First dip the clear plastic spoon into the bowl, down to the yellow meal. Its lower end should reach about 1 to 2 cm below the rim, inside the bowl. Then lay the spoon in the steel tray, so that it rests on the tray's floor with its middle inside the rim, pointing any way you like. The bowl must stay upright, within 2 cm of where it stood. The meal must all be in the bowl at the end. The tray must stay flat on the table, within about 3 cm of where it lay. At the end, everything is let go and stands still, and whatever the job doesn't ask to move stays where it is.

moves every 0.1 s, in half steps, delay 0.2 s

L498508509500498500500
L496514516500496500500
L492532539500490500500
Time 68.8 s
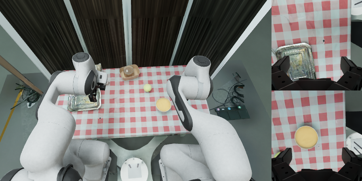C561 R569713359498600502495502400085e563631239 L445716364499600498494498400085e438630247

L488550557500484500500
L483568571497480500500
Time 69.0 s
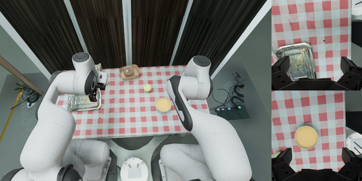C561 R569713359498600502495502400085e563631239 L445717366499600500496500400085e438629248

L481580580496480499500
L482580581494480500500
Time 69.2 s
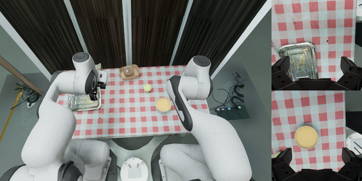C561 R569713359498600502495502400085e563631239 L444719369499600501499501400085e439628252

L482576584496478499500
L482574587496478499500
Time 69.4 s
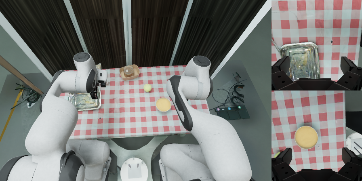C561 R569713359498600502495502400085e563631239 L442726375499600500505501400085e439625261

L482570584496478499500
L482570584497478500500
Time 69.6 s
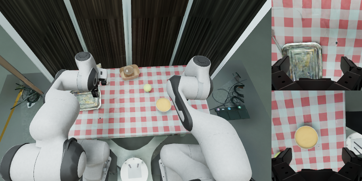C561 R569713359498600502495502400085e563631239 L442730379499600500509500400085e440624268

L482570584497478500500
L484570583497478500500
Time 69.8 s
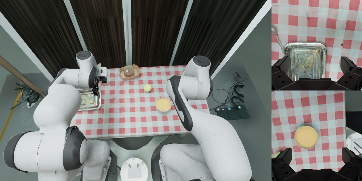C561 R569713359498600502495502400085e563631239 L440734385500600500514500401085e440623276

L482572584497480500500
L481574586499480499500
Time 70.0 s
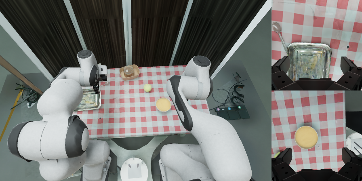C561 R569713359498600502495502400085e563631239 L439739390500600500519500402085e440622284

L482574584499480499500
L482574584499478499500
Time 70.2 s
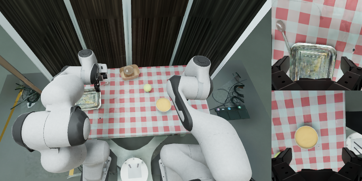C561 R569713359498600502495502400085e563631239 L438744397500600500524500403085e440623293

L481574586499478499500
L482574584499478499500
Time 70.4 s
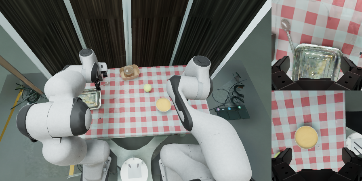C561 R569713359498600502495502400085e563631239 L437748401500600500528500404085e439624299

L484570580499480499500
L486566574500482500500
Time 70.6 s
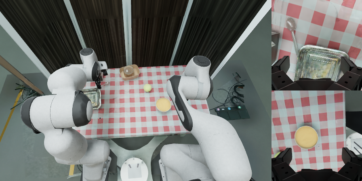C561 R569713359498600502495502400085e563631239 L436754407500600500534500406085e439627308

L487556564500484500500
L490548556500486500500
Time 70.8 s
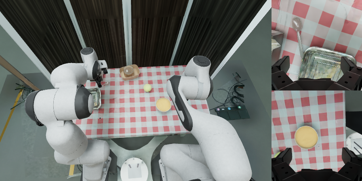C561 R569713359498600502495502400085e563631239 L435758412500600500537500407085e438629314

L491540546500488500500
L492532539500490500500
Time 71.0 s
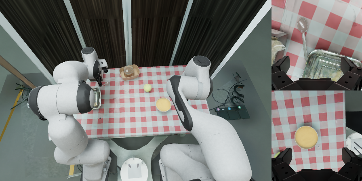C561 R569713359498600502495502400085e563631239 L434760415500600500539500408085e438631317

L493528531500490500500
L494524527500492500500
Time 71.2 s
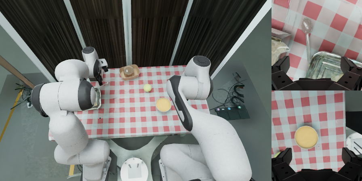C561 R569713359498600502495502400085e563631239 L434763418500600500542500409085e438633321

L495522523500492500500
L495522523500494500500
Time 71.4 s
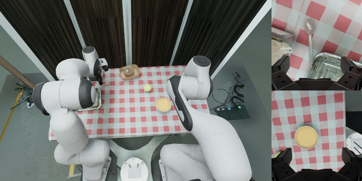C561 R569713359498600502495502400085e563631239 L433763419500600500543500410085e438633322

L495524523501494499500
L495524523501494499500
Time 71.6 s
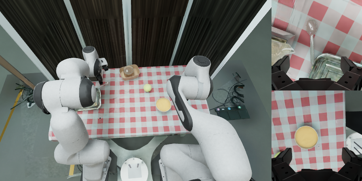C561 R569713359498600502495502400085e563631239 L433764420500600500544500410085e438634323

L497522519
L498518514
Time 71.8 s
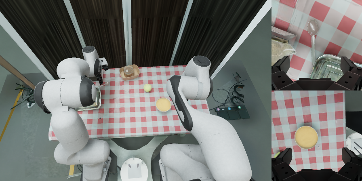C561 R569713359498600502495502400085e563631239 L433765421500600500544500410085e438635324

L498514511
L499512510
